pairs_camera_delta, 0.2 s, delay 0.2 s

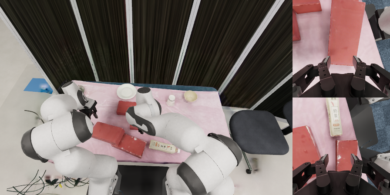R -17 203 1063, -2 74 67, -32 63 -70, 54. L -371 160 1146, 26 72 64, -29 69 -66, 53. Camera 1204, 3 -57 -82

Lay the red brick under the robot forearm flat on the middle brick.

R: position x=-47 y=+9 z=+9 rotation rx=-2.3 ry=+1.1 rz=+1.9 grip=+1 | L: position x=-23 y=+8 z=+22 rotation rx=-1.6 ry=+3.2 rz=-0.2 grip=+1
